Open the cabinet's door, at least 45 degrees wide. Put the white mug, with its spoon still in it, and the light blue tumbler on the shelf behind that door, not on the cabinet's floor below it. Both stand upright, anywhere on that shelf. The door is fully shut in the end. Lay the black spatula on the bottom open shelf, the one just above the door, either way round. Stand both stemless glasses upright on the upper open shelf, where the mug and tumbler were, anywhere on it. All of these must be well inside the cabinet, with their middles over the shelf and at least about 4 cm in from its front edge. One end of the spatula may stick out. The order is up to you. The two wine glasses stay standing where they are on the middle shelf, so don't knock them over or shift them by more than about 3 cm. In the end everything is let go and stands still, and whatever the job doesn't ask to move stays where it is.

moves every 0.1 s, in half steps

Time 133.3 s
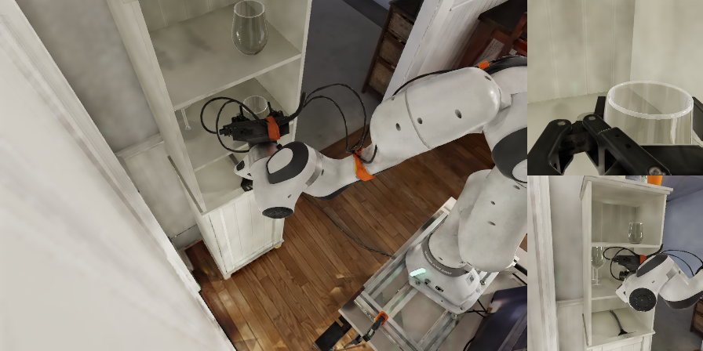C558 R494668417484506598599499517075e602597338

R523484437503484503490
R524482434503484503490
R526482430503482505490
R529482418501480504490
R521482437501484504490
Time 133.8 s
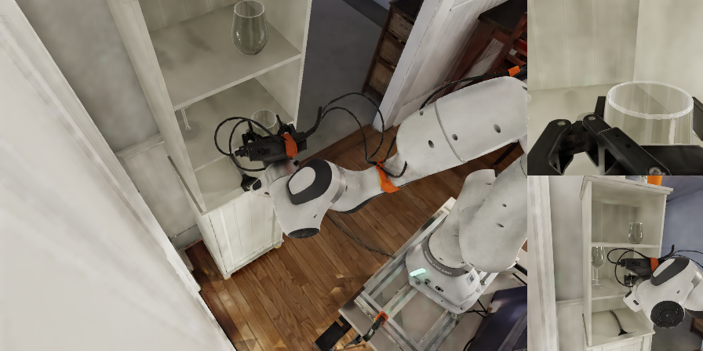C558 R499668403474505597597498526075e612594332

R521458425501482504490
R522434415501482504490
R510396422499482504490
R498364436500486502490
R488340456500488502490
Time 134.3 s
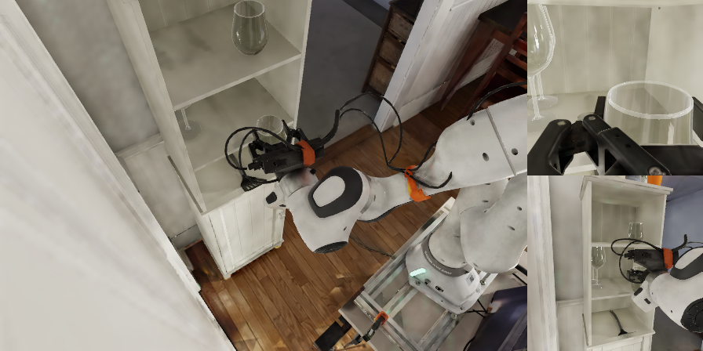C558 R502656390465504594594499535075e627592326

R478332470500492502490
R469334476498492500490
R462336479498492500490
R457340480496492499490
R457340482496492499490
